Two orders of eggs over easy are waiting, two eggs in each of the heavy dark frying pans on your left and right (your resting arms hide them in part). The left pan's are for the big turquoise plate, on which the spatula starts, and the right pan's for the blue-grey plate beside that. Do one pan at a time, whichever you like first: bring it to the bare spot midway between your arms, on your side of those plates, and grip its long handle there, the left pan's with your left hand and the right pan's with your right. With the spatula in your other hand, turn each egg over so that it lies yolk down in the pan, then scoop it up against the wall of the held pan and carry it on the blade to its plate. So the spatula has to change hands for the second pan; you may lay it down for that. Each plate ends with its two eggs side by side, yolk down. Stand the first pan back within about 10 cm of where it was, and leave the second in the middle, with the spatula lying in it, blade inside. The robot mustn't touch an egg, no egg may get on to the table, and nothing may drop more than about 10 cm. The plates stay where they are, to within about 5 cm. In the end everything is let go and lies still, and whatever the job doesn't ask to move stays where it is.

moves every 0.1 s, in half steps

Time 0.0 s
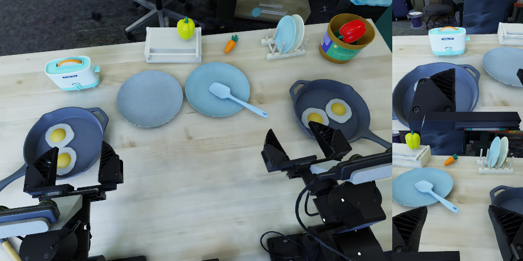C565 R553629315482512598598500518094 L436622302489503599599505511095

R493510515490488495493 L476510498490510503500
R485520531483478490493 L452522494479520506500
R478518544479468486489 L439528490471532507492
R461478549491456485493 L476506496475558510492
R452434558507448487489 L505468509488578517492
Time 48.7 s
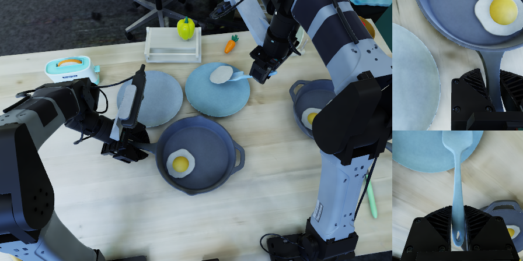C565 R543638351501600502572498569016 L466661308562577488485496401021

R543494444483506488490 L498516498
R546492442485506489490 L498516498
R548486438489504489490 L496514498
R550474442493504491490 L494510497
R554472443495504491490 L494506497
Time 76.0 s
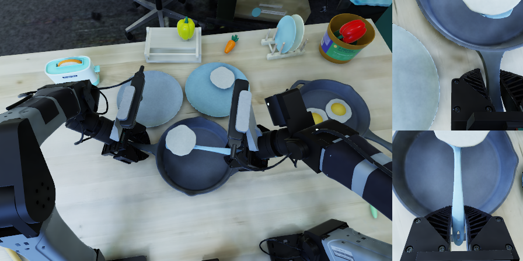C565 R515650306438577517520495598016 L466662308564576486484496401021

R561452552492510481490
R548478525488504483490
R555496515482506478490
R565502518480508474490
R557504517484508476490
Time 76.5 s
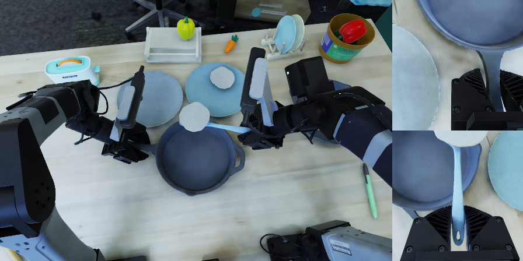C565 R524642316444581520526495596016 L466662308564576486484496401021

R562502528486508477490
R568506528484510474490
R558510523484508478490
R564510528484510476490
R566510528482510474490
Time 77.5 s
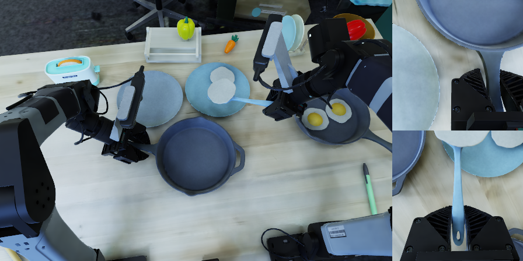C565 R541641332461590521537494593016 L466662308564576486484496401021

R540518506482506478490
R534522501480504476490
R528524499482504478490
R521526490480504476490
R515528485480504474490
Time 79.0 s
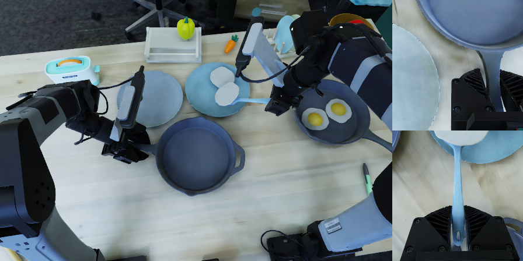C565 R546646336480597514537494593016 L466662308564576486484496401021

R507512485487504491490
R507508489491502493490
R505504492494502495490
R503500494
hold
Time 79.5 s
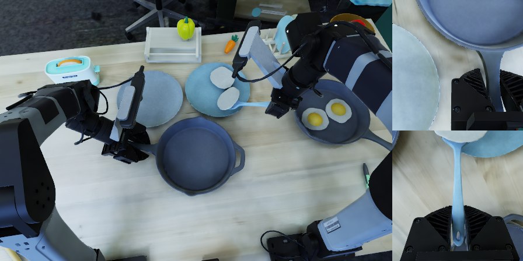C565 R547647334485598510539497592016 L466662308564576486484496401021

hold
hold
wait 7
R489484505495498487490
R481470508490498475490
R475464510485500464490
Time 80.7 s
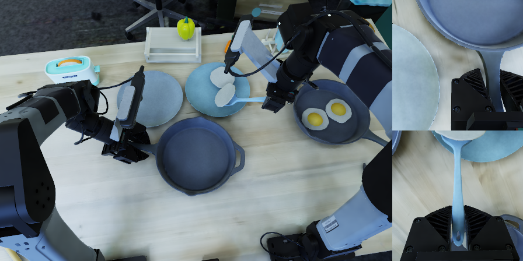C565 R543643337489599510536494593016 L466662308564576486484496401021

R482472498478504458490
R495482486472508453490
R502484482469510449490
R519492474474508459490
R533500465479508470490
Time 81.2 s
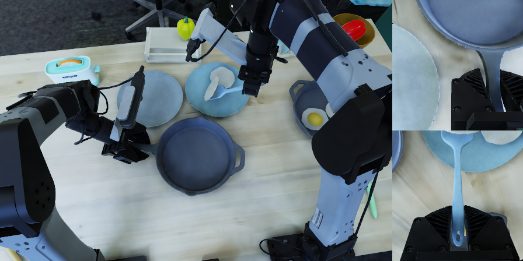C565 R534637341509600503534495594016 L466662308564576486484496401021

R546506458482508478490
R543504468487506485490
R545504474491506489490
R549504472493504491490
R555502471493504491490
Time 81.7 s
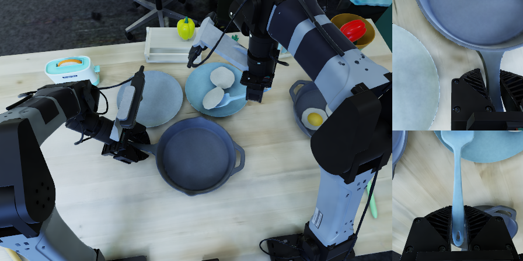C565 R538639337514599496535499594016 L466662308564576486484496401021

R557492473497504492490
R554482479503502494490
R554482479
R556480479506498501490
R558478481508496505490
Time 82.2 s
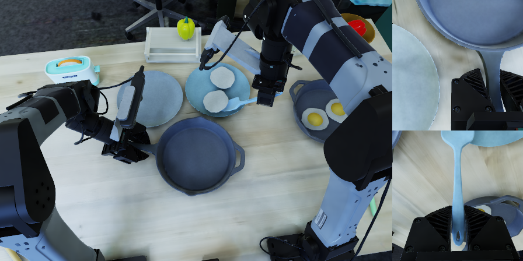C565 R545638334515599494538500593016 L466662308564576486484496401021

R550480483508496505490
R541478488507496507490
R531484487507494509490
R528488484505496511490
R526488484505496511490
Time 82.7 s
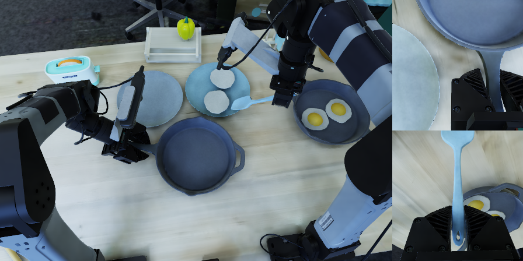C565 R552635332511599498538498592016 L466662308564576486484496401021

R521486488505496511490
R519488488505496511490
R519488486505496513490
R515490485503496510490
R511492487503496506490
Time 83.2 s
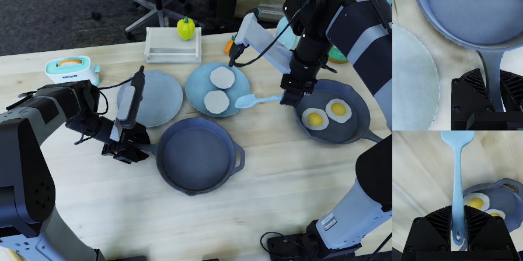C565 R555633331507600500538497592016 L466662308564576486484496401021

R505496488504496504490
R505498488
R505498490
R505496492
R505494492
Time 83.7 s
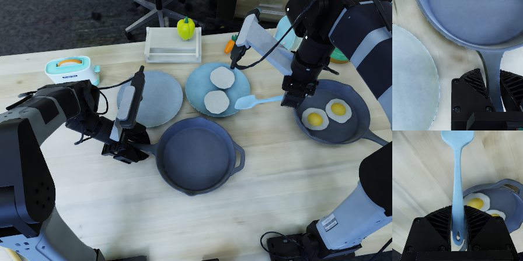C565 R555633330506600501537497593016 L466662308564576486484496401021

R504496496
hold
hold
hold
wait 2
R478496494502508504490 L493480489501496508490
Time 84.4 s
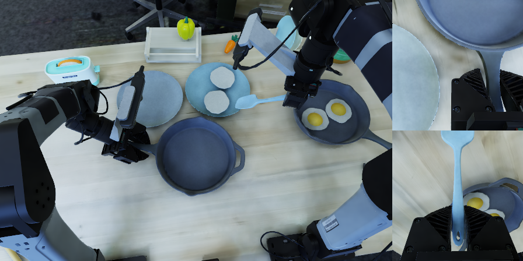C565 R555633330505600502536497593016 L466662308564576486484496401021

R459490490507516507490 L486460479503490516490
R443486487511522509490 L470454457502482518490
R433480486513526511490 L460446438502476518490
R440480492513522511490 L467446441501478508490
R446486495511524511490 L468450437502476500490
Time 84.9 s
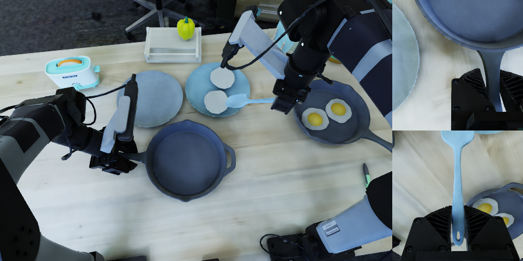C565 R547630327501600506545494589016 L458660300553585495497496400021

R450490495509524509490 L470456433501472494490
R446492495509524509490 L471456425501470488490
R438492494513526509490 L469454425501468488490
R434492496515528511490 L472452429503466484490
R442492499513526511490 L486452436504470482490
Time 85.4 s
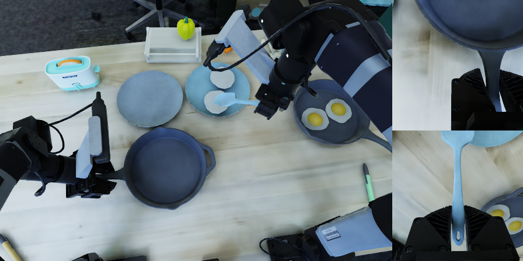C565 R537630324497599511554492584016 L444659288548587507521496402021

R438496502515528511490 L488452437504470480490
R429502503517532512490 L488450439506468478490
R439504504515528511490 L501452450508474477490
R433506508517530512490 L500452454508470477490
R428508513521534512490 L502452456510466477490
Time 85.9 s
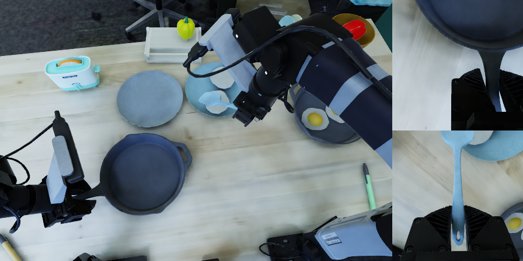C565 R525632322493598516564492576016 L433658277543588518543497410021

R415514512523536512490 L494454457512460477490
R405516511525538514490 L489454465514458477490
R434506522523534510490 L509456487514472477490
R435506528525536512490 L508458501516474477490
R431508530527538513490 L503458508518474478490
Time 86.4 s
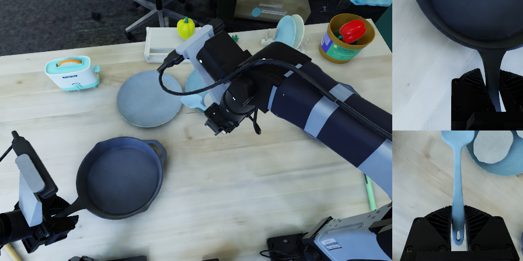C565 R511636320490596525575491566016 L423658269537589527563497422021

R439510527523532508490 L505458513518478478490
R430514524521532508490 L489458527518480480490
R425520531523536510490 L476456544518484482490
R435524530520532506490 L473452548520486484490
R427530529519532508490 L456448560519486488490
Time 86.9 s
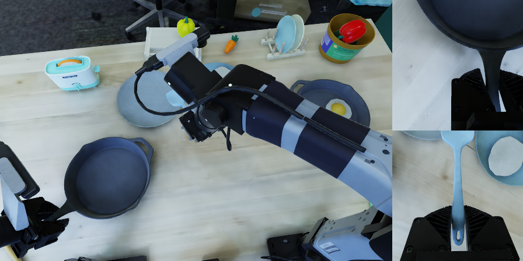C565 R498639319488593533583491555016 L417658268537588528569494428021

R423530531521534508490 L445448569519486490490
R431524532521532508490 L458450568519488488490
R421520533523532510490 L457450576519488488490
R412514538525536512490 L456450582519488488490
R420506541525532512490 L465450577519490488490
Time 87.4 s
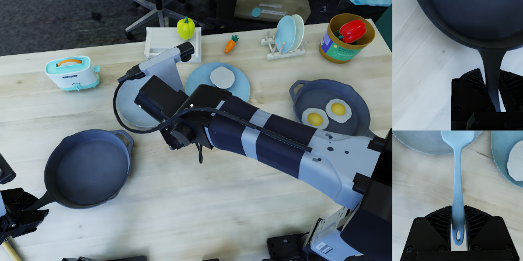C565 R486645319490591539590491544016 L403658274535590528570494429021

R412510540527532513490 L460452581519488488490
R414514540527534513490 L458452582519488488490
R428508540525528510490 L473452574519490486490
R439522534523524510490 L473452574519490486490
R453530532521524508490 L475454572519490486490
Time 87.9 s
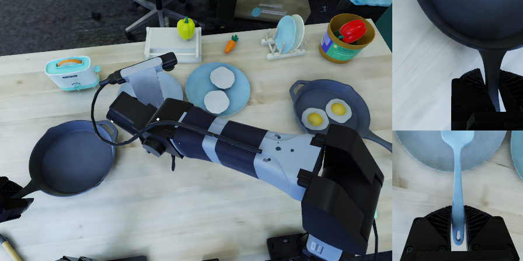C565 R475650321491588546594492533016 L392658281533590527571495430021

R461546533519520508490 L469456577520492484490
R467562527518516506490 L462456581520490484490
R476562524516512503490 L482454569522490484490
R484562521514510501490 L503450555522490484490
R486554519514510501490 L531460537526492480490
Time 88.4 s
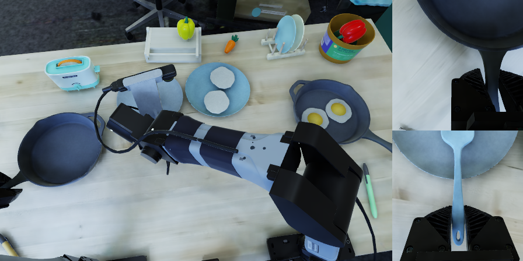C565 R472659322491587548596494529016 L384660287532591527572495431021

R488544519514508499490 L541470530530494477490
R488530517514508499490 L548478525534494475490
R488522517514508499490 L550482523536496475490
R493518515512508497490 L548478527536500477490
R495520514512508497490 L545470530532502481490
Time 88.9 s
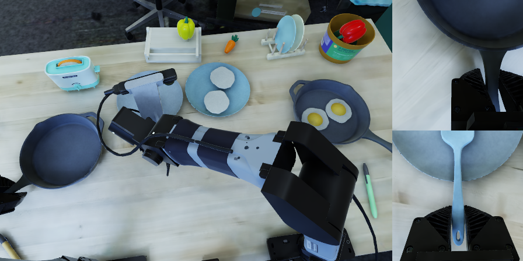C565 R472661323489586549596496528016 L385662285535587534575496434021

R495520512510508497490 L548474529532504481490
R495520512510508497490 L550478527530504481490
R497516510509506495490 L552482523530506481490
R501508510506506497490 L554486521530506481490
R503504506 L556490519528508480490
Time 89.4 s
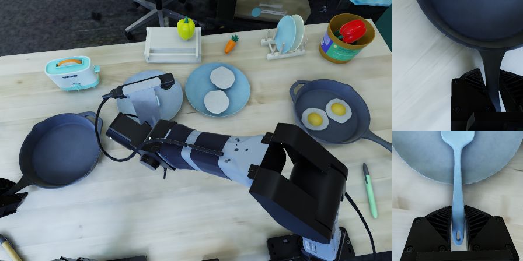C565 R471664324492584554596493526016 L386662285536584541576500435021

R504502504500502498530 L554490519524508480540
R504500502500500498530 L552490519520508482540
R502500502500500498523 L550488519516508481531
R502496502 L538480522516506483500
R502494502 L536478523516504483500
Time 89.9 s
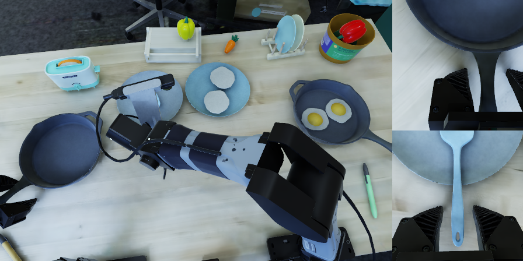C565 R471665324493584554597492525045 L388664285537582543574501433060

R500494502 L536478523516502483500
R500496500 L536480521514502483500
R500496500 L535482517512500483500
R500496500 L529486513507500485500
R500496500 L522490506503498488500
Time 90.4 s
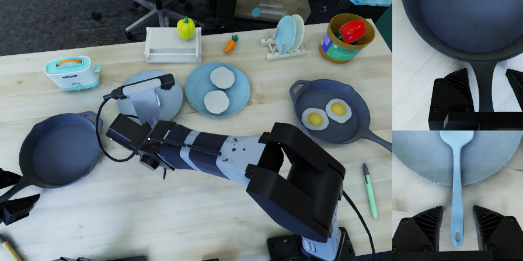C565 R471664324493584554597492525045 L391662287542578547573502432060

R500496500 L514494503501498492500
L508496501
L508496501
L508496501
L508496501
L508496501
L506498501
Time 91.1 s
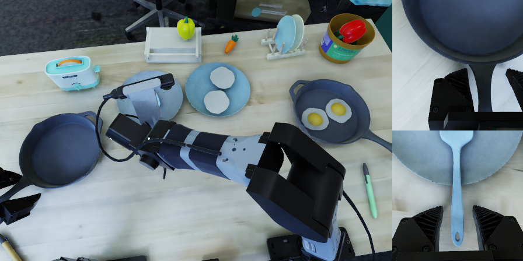C565 R471664324493584554597492525045 L391661287542577547574501433060

L506498501
L506498501
L506498501
L504498500
hold
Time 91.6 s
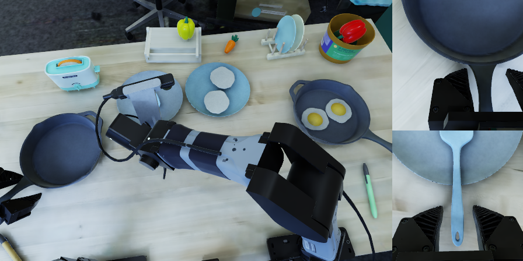C565 R471664324493584554597492525045 L392661287543577547574500433060

hold
hold
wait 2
R501452492 L493456493
R503408484 L487412485
R520382480500498502500 L497384490502496502500
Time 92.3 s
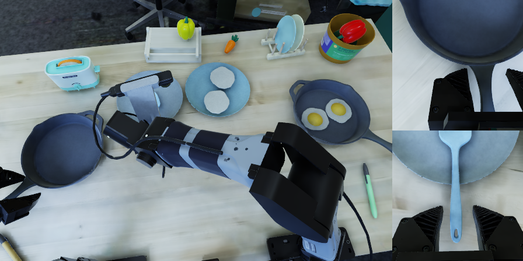C565 R471660324494585553596491525045 L393656287547575546574496433060

R538368475501496506500 L505372494503492506500
R566398476501494506500 L529402509505484511500
R584438482502490502500 L538434522503476512500
R600484481498486498500 L547464532503472512500
R601506489496486498500 L542482540503468514500
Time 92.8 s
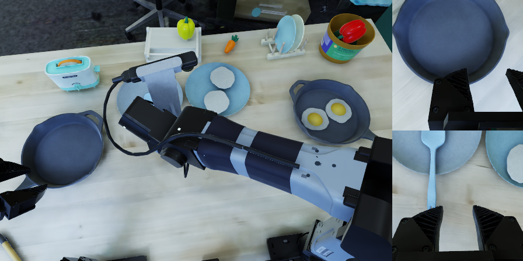C565 R486644321492583555596491527045 L408641289548573550578491438060

R587500494498484504500 L524486548506464521500
R571486497501482510500 L513484555510460523500
R536482497503482512500 L485484551512466525500
R536484497503480512500 L481482554514466525500
R543490496501480512500 L486482561514462525500
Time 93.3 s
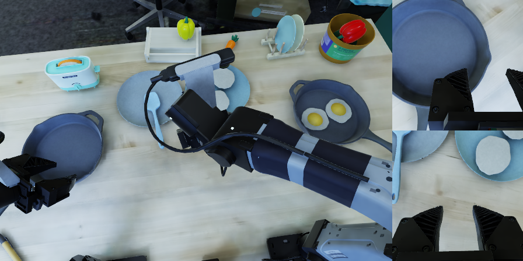C565 R502642321490583555595491531045 L423640294541574554586488450060

R565494494499480512500 L504482565516460526500
R543490494501482512500 L483478559516466528500
R537486495503480512500 L470476564517460530500
R539490494503478512500 L471480572517454530500
R555494491501476512500 L493480576517452530500
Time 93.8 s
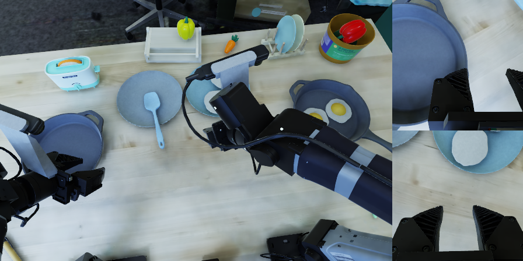C565 R517641321487583553594493534045 L439642297537576554590485459060

R541492494503480510500 L471468572523458530500
R535492493503476510500 L460460583527450529500
R539498490503474510500 L466462589529444529500
R557500487501474510500 L493460596531446529500
R537496489503478510500 L473450592538450526500
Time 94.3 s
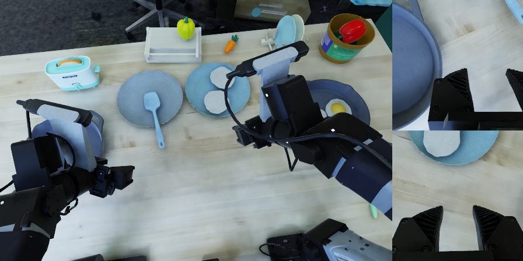C565 R533639322484582554593494536045 L452648299528582550594488468060

R529496487503474510500 L466442601544442522493
R536506481501472510500 L474438608546438520493
R556510479499472510500 L506436613548440521500
R536508479501474508500 L490432608549446515500
R524506478501468510500 L487432613551440511500
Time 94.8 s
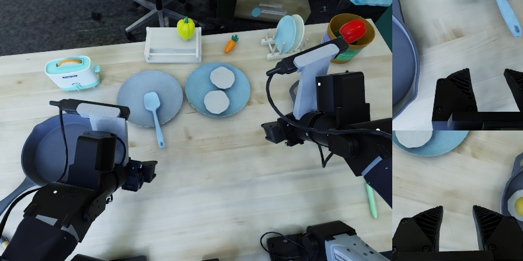C565 R548638322481582554592495539045 L460652302513585551598496481054

R526508476501466510500 L495426620555436509500
R546508478503470512500 L525428623556440507500
R522506480503472512500 L513414620558448503500
R486504483503472512500 L491392622565452496500
R461504486503472512500 L477384616565460494500
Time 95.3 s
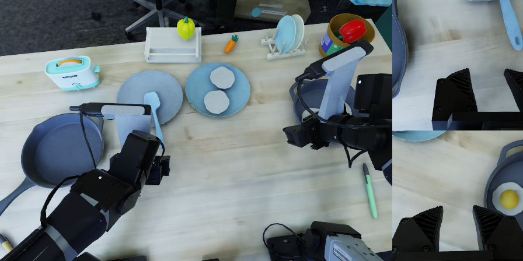C565 R559639320477582553589496545045 L465657305498585552600505495054

R461502488503478512500 L480390607561468494500
R467502491503484512500 L485394601557472495500
R469504491503486512500 L487394599557476495500
R475504492501488510500 L489402593553478495500
R511504493503488508500 L516426586547474496493
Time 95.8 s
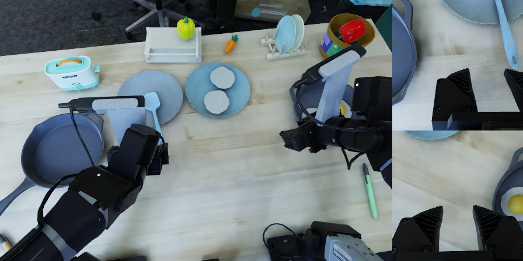C565 R556640318471581551586499551045 L464651312494579561600504505052

R549500496505490507500 L545448578538468498493
R577504495503490506500 L570470573532464499500
R553508493500488504500 L555484555526472498500
R545502494502482504500 L518482540524476496500
R550492499506480503500 L495476532522482496500
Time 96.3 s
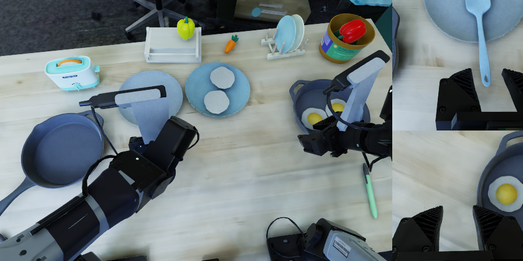C565 R568643317467580550585501553045 L474649318486574566599504516047

R572492499506482505500 L493476530520486498500
R552494499504484502500 L497478528518490500500
R547496494504482504500 L499480528516492499500
R551496493506482505500 L501480528516494499500
R571500493503484506500 L504484524514496499500
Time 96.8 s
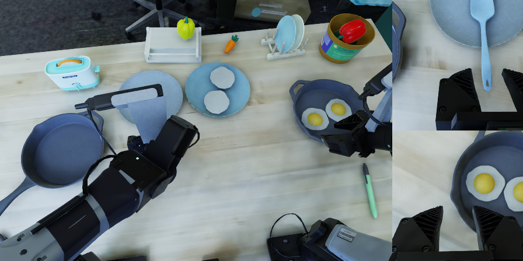C565 R583644317464579551581500558045 L472647320483571568598503521047

R553500493501488506500 L504488518510498499500
R545500490501484506500 L505492513508500499500
R549498489501484508500 L503496506
R565502488501484510500 L504500502
R549502487499490510500 L500504498
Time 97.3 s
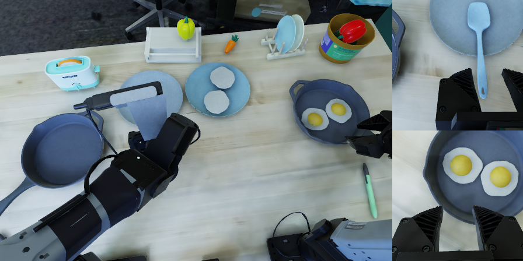C565 R599646316462578550578498563045 L473645323483567572598501522047

R542502484499488512500 L500506496
R544500484499486512500 L498508496
R558502485499488514500 L499508494
R542506484499492514500 L498508496
R526504482497492516500 L498506496
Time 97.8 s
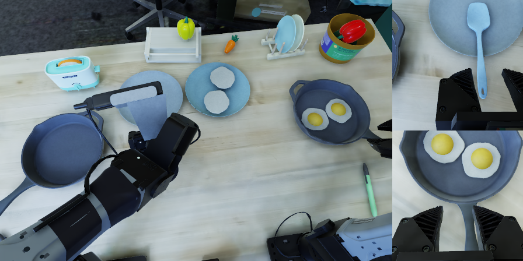C565 R613647315460577549574496567045 L473645323483567572598501522047

R516500483497490516500 L498506496
R519498486496492518500 L498506496
R516502483494496518500 L498506496
R506502482494498518500 L498506496
R497500484492498517500 L500506496
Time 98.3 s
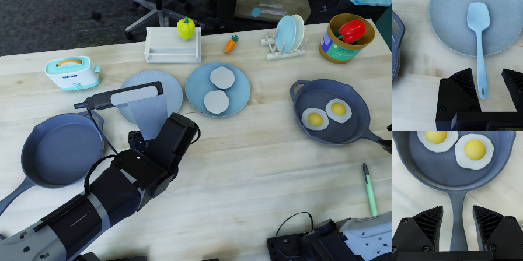C565 R620648314457577548571495571045 L473645323483567572598501522047

R497500486492498517500 L500506496
R499502486492498517500 L498506496
R499504484492500517500 L498506496
R500504482492500519500 L500504496
R494502483492500519500
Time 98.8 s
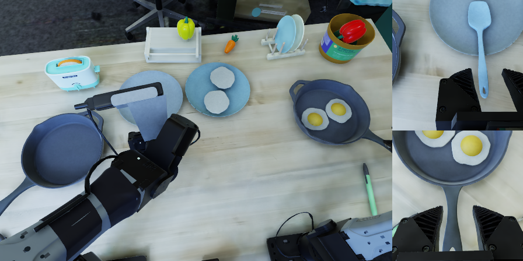C565 R624648314456576548569494572045 L473646322483568572598502522047

R487502485492500517500
R481500484490502517500
R479500486490502517500
R479500486490502517500
R481500486490502517500
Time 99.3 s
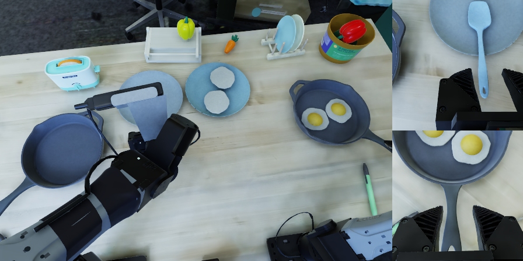C565 R624648314455576547569496572045 L473646322483568572598502522047

R483502486493502515500
R487502489493502513500
R489500491495502510500
R494498495497502506500
R496498500
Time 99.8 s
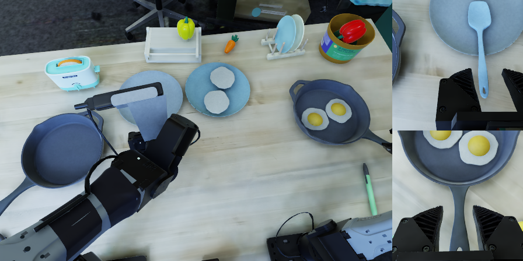C565 R621648312451574545569503572045 L473646322483568572598502522047

hold
hold
hold
R495522508 L497526506
R491542513 L497546512
R491550515 L501550514
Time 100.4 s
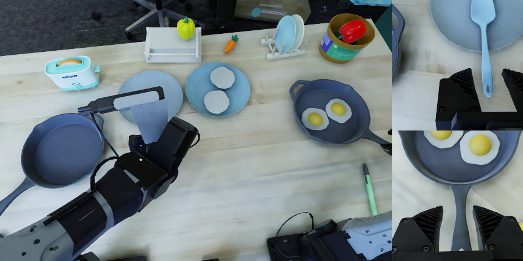C565 R621650312450574545570504571045 L472651321482570569598504522047

R493554515 L504540522
R496550520 L509520529511500493500
R494546522505500494500 L509514531513500493500
R494542522504500496500 L508512527511502495500
R496532520 L508504523509502495500
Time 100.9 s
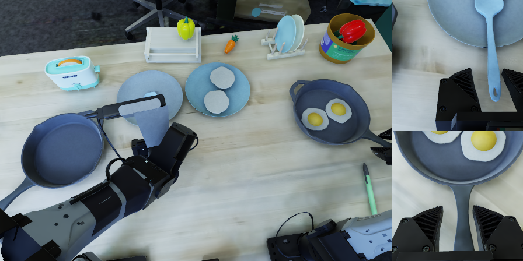C565 R620657313451574545571504571045 L471659322481570569597504522047

R500528518 L508500521509502495500
R497528514 L508502519508502497500
R495530512 L506508517506500497500
R493532511 L505512514506500499500
R495530512 L505508514506500497500
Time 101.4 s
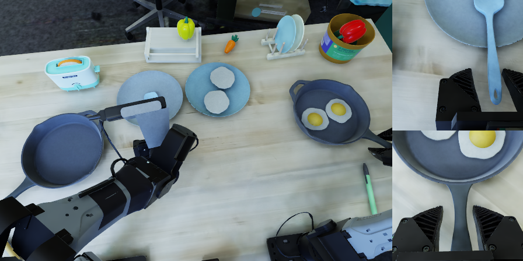C565 R620660313451575545571503570045 L472662323482570569598504522047

R493526511 L505500514508500497500
R493520511 L504494516508500497500
R493516511 L504490516508500497500
R493514511 L505492514506500499500
R493514511 L503492514
